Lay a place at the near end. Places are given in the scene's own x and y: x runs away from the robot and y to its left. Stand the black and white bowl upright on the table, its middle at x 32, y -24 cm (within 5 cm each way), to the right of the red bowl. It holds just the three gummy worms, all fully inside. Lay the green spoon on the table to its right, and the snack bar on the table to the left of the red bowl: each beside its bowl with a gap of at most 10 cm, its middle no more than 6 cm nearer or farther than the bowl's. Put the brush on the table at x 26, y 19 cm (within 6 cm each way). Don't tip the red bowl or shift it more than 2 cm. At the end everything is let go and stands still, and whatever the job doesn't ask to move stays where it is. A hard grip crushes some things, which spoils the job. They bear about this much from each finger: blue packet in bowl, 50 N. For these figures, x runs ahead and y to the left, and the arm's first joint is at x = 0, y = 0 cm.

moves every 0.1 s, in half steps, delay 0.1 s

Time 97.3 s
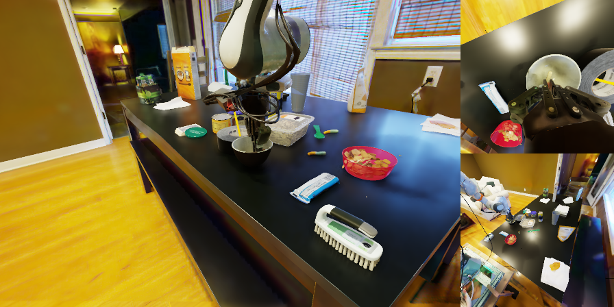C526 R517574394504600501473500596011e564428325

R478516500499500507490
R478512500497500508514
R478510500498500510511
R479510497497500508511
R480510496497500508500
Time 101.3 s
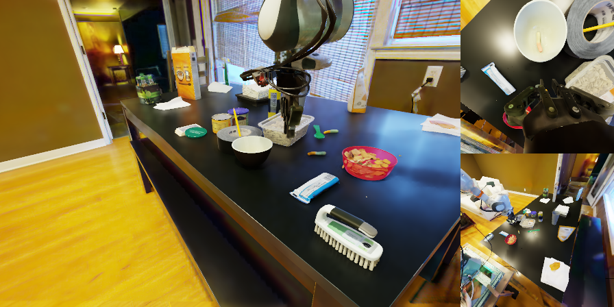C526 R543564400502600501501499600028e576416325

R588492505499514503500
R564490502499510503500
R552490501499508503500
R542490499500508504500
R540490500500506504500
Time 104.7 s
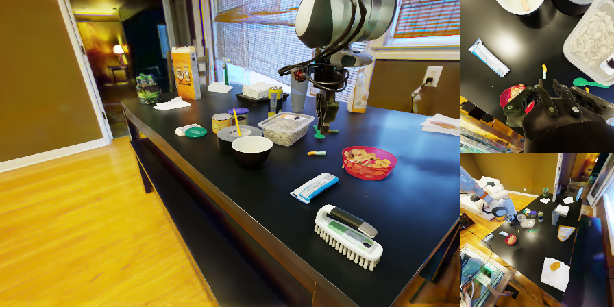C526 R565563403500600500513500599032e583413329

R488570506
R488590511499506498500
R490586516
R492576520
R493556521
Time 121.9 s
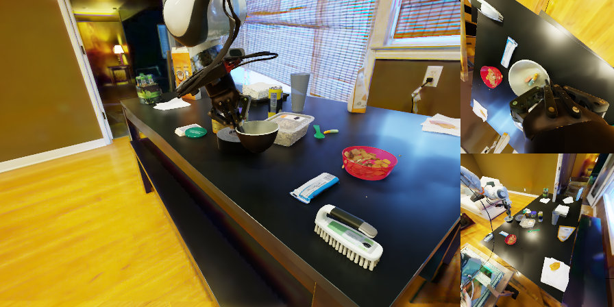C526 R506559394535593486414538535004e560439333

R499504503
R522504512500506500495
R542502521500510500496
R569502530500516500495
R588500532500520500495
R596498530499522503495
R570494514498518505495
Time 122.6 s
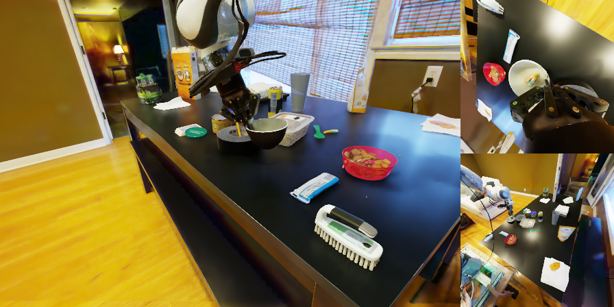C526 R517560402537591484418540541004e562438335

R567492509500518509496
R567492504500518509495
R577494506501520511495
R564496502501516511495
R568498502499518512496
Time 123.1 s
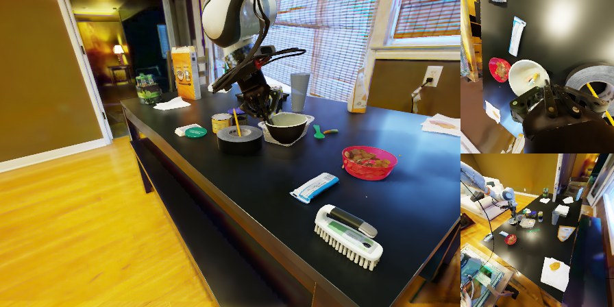C526 R531559407536591481423541549004e566434337

R572498502499520512496
R581498504499520512496
R564498502499518512495
R567498500499518512496
R569498499499518512496
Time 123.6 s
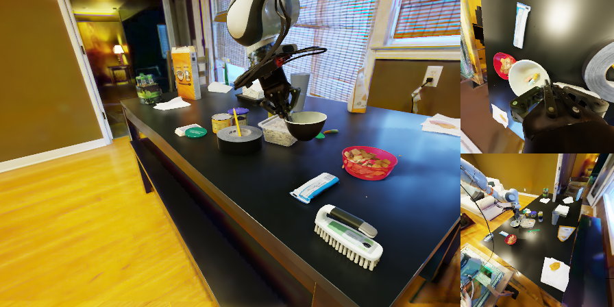C526 R545559411535591477429541557004e571430339

R578500499502518513495
R563500495502514513496
R567500495500516513496
R571500493500516513496
R580500495502518513496
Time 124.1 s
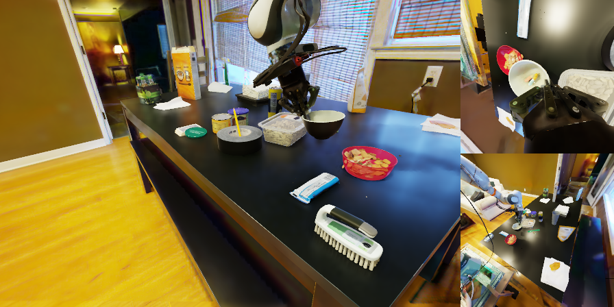C526 R560559413532591474434541563004e575427341

R564500494502516513496
R565500492502516513496
R567500491502518513496
R577502493502518513495
R563502491502516513496
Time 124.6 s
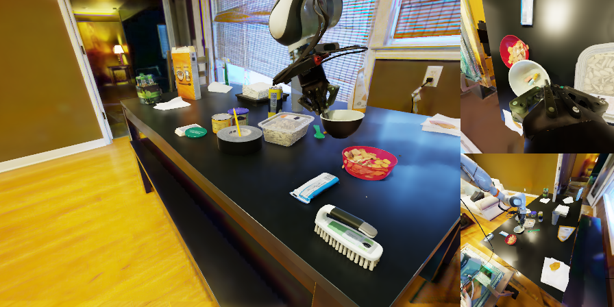C526 R575560415530591471441541569004e579425343

R566502489502516513495
R570504487504518512496
R577504488504518512496
R561504487504514512495
R565504487505516513495
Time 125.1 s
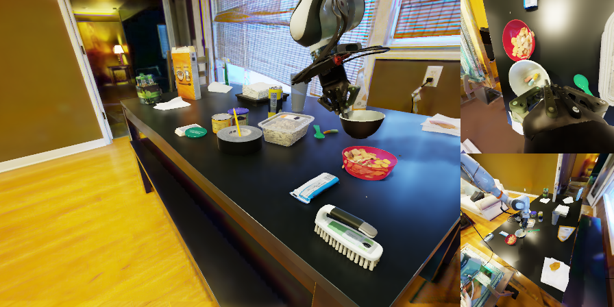C526 R590561415527591468448542575004e584423345

R567504486506518512496
R578506485505520511496
R560504485505516511495
R563506486505516511496
R564508485506516512496
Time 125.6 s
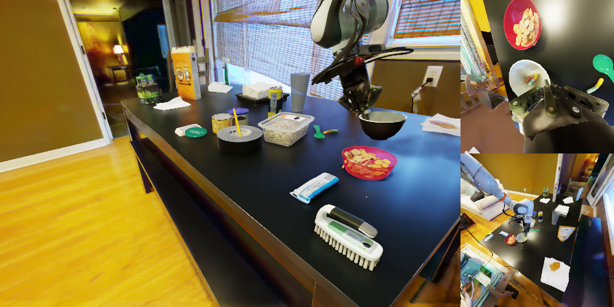C526 R604562415524591466456542579004e588423348

R573510485505518511496
R558508486505514511496
R553512489505514511496
R542514490507512510495
R538518492507512510496
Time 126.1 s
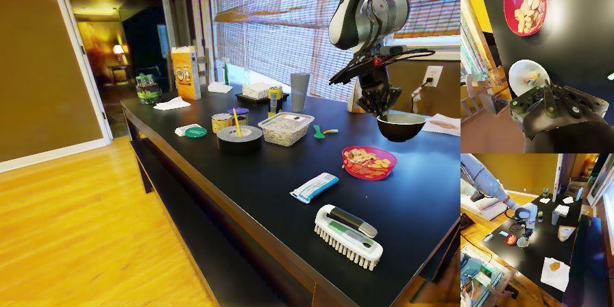C526 R617564413519591463462541583004e592422350

R536518491506510508496
R524516495506508508496
R516520496508504507496
R508524498507504505496
R505528497507502505496
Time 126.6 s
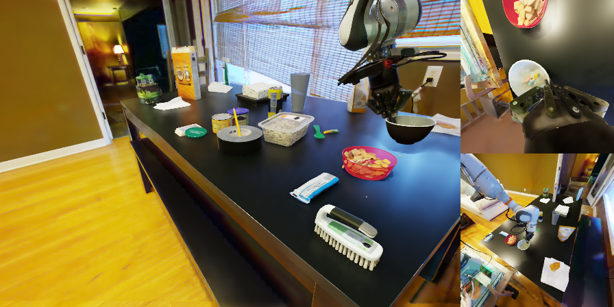C526 R622566413517591463465540584004e594423352

R505532497505502506496
R504528498505502506496
R502528499505502506496
R499526503507502505496
R497524504507502505496
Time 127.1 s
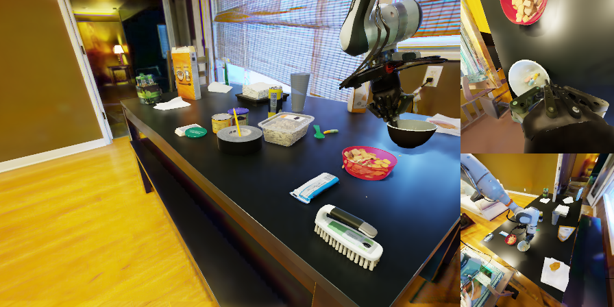C526 R623569412517591463465541584004e593424353

R496524504505502506496
R495520503506502508496
R496516504506502508496
R496514506506502508496
R496512506505502506496
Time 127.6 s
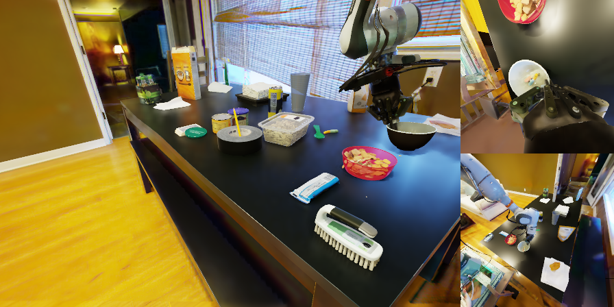C526 R623570412517591463465541584004e593425354

R496512504505502506522
R497510504505500506522
R498508501504500504520
R498506496503500501510
R499502494
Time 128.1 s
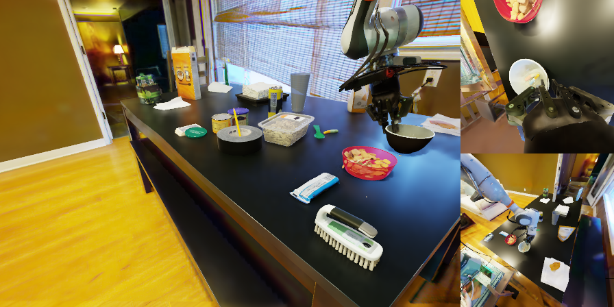C526 R623572413514593465465537586026e594425354

R496500493
R497498495
R498496496
R499496498
R497496499
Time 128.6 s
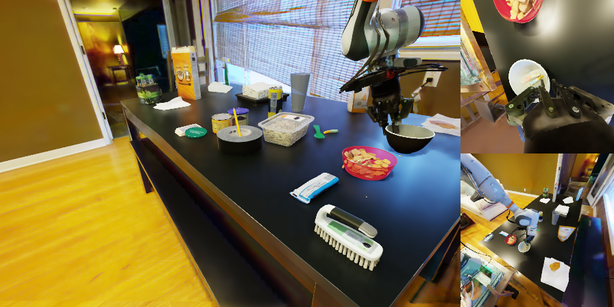C526 R623572412515593465464538586025e594425354

R497496499
R497496499
R499496498
R500496500
R502496499
R503496501
R504496500
R504498500
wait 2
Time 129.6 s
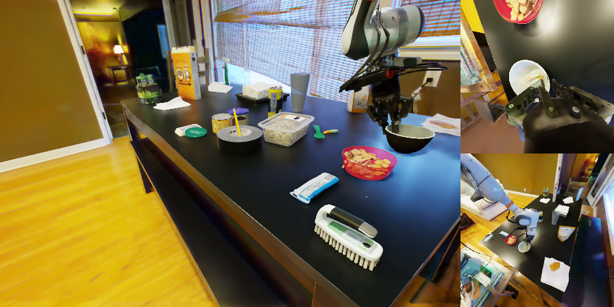C526 R623572412514593466465537586025e594424353

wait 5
R497480508505504502500
R495458516510510502500
R473438540518520504500
R454426559526526507500
R434446569527528509500
R423470570527526509500
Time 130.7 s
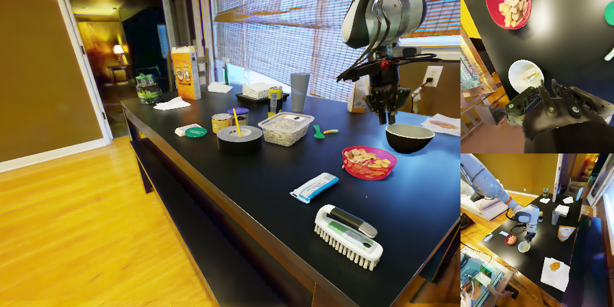C526 R619563420511596474474528593025e595421350

R422496571524524508500
R442508554516518505500
R442516558516518505505
R440520568518518504505
R437522579520520504500
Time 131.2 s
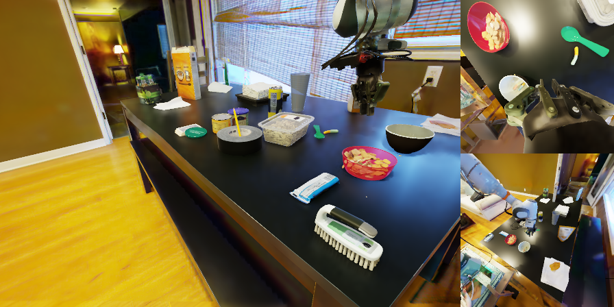C526 R607560429504599486486515598031e594419348

R448524566514514502500
R452526560513512503500
R459526557510512502500
R462526553510512502500
R464524549510510502500
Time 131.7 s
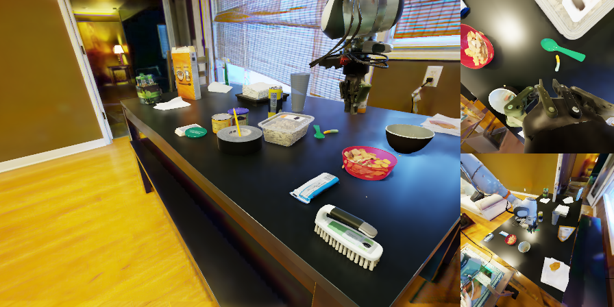C526 R599561437502600494494506600031e591421349

R469524545508508503500
R477522534505506502500
R480522530505504502500
R480520530505504502500
R478520531505504502500
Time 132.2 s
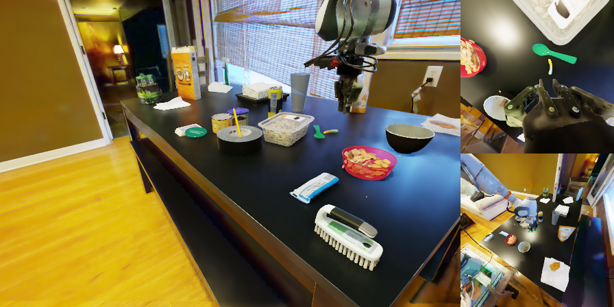C526 R596562441501600497498503600031e590423350

R476522532505504502500
R474522533505504502500
R479522529
R483522524
R488520520
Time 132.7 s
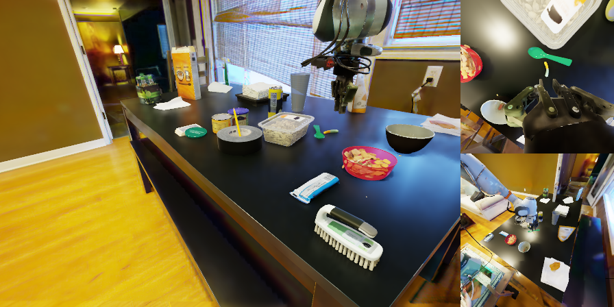C526 R594562443500600500499500600031e589424350

R488520517
R492518515
R495514512
R499508507
R502502504
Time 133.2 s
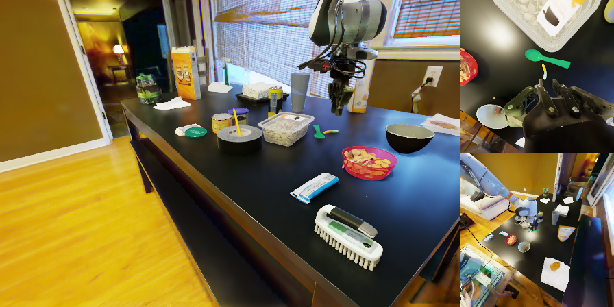C526 R592565445501600500500500600031e588427352

R503498501
R502494499
R501494497
R498494496
R497496495
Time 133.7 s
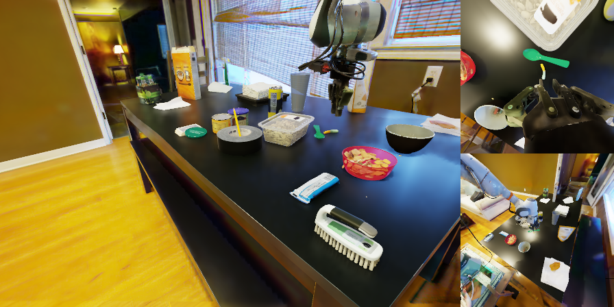C526 R593565446500600501500499600031e588427352

R497496495
R497496495
R500494496
R500494496
R500494496
R502496495
R502498495
R504500494
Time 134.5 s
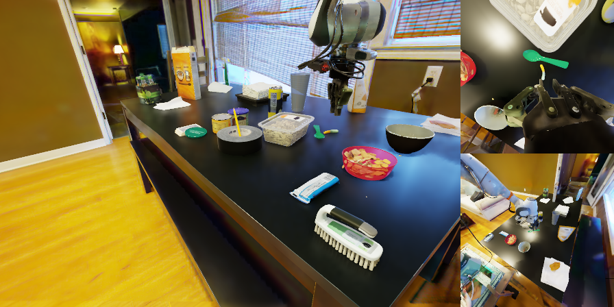C526 R592564446500600501500499600031e588427352

R503502492
R504500494
R502500495
hold
hold
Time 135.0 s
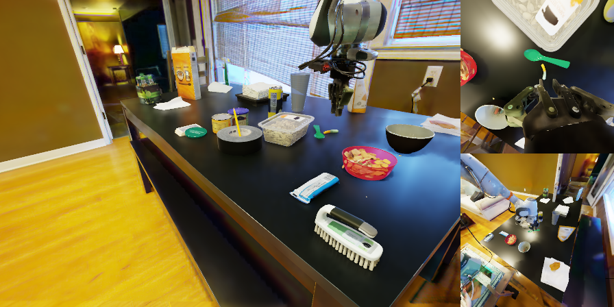C526 R593564445500600500500500600031e588427352

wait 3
R496520502499498498500
R492540502499494498500
R490564503499492498500
R493586508501490497500
R499588516504494498500
R500582522
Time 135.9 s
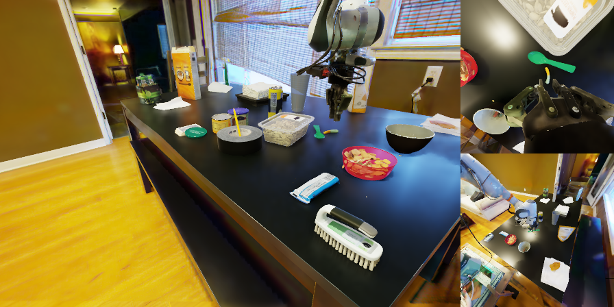C526 R591571442499600498495502600031e588429354

R503564528
R501548529
R499536530
R498530528
R498528528
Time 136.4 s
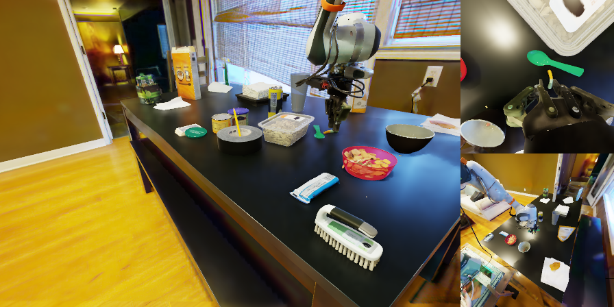C526 R591577442499600498495501600031e587433357

R499528525
R501526524
R501526524
R501524524
R501522524
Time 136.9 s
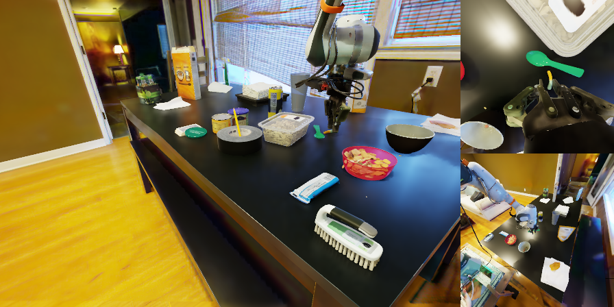C526 R591578443499600499495501600031e587435357

R501522520504500498469
R503516514501500497469
R500510509499500498473
R500502504500500500483
R499496503500500500490
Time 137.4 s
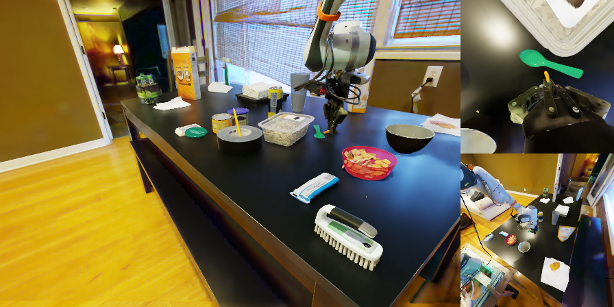C526 R591581446500600500495500600009e586438359

R500496500500500500491
R500496496500500500491
R502496495
R502496495
R502496495
R502496495
R502480495
R502464495
R505434488
R510406479
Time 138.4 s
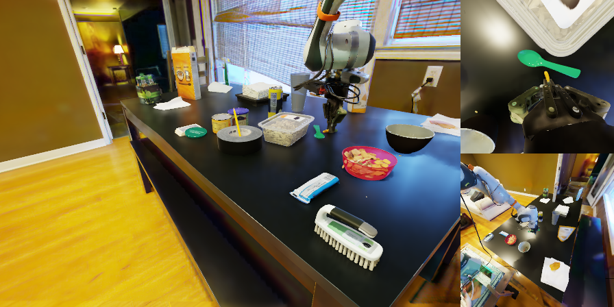C526 R591580447500600502495498600009e586436358

R517394462
R522390446495498498491
R524404436493498499491
R523418435493500499491
R517446444493500499491
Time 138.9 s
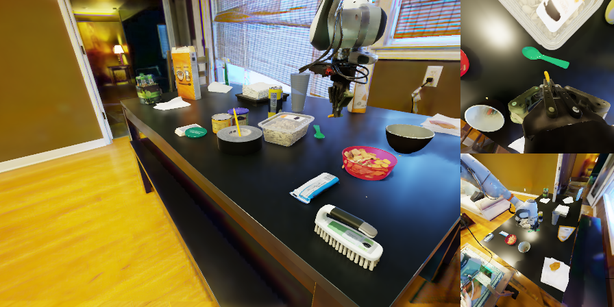C526 R594564445499600503495497600009e588427352

R511466454493500499491
R504480464494500496491
R503488471494498496491
R503488474494498496491
R502488477494498496491
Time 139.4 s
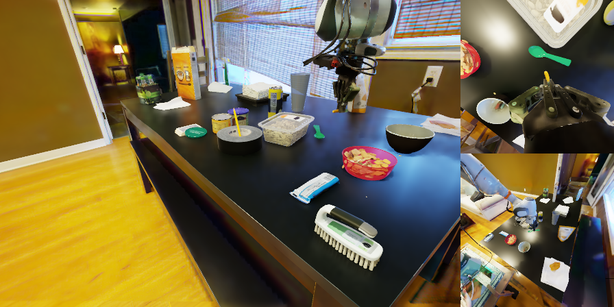C526 R595561442499600502494498600009e590422349

R502488481
R501488488
R501492493
R501496497
hold
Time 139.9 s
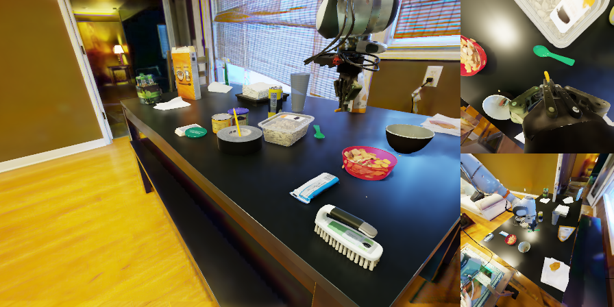C526 R596559440500600500494500600009e590421348

hold
R499504503
R499504503
R499504503
R499504503
R499504503
R499504503
R499502503
R513504487502492499491
R526504471502484499491
R546504450502474499491
R559500434503464501491
